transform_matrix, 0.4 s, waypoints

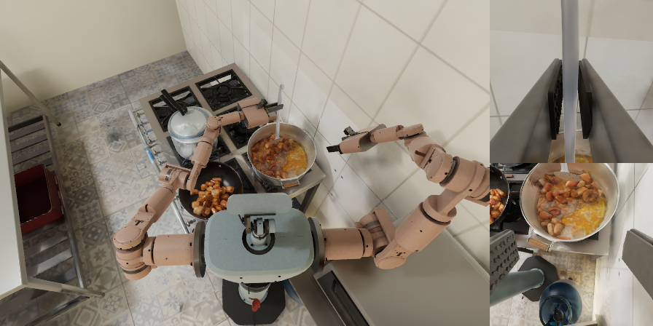R 417 -356 466, 42 38 -83, 55 -83 -10, 82. L 659 -142 446, 32 -94 -6, -94 -33 8, 10. Camera -199 32 1391, 51 0 -86, -3 -100 -2
right matrix: 0.721 0.552 0.420 0.417 0.414 -0.828 0.378 -0.356 0.556 -0.099 -0.825 0.466; gripper: 0.082
left matrix: 0.093 -0.942 0.322 0.659 -0.036 -0.327 -0.945 -0.142 0.995 0.076 -0.064 0.446; gripper: 0.010

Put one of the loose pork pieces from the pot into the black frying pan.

right matrix: 0.721 0.552 0.419 0.417 0.414 -0.828 0.378 -0.356 0.556 -0.099 -0.826 0.466
left matrix: -0.312 -0.936 0.163 0.533 -0.115 -0.133 -0.984 -0.173 0.943 -0.326 -0.066 0.407; gripper: 0.000
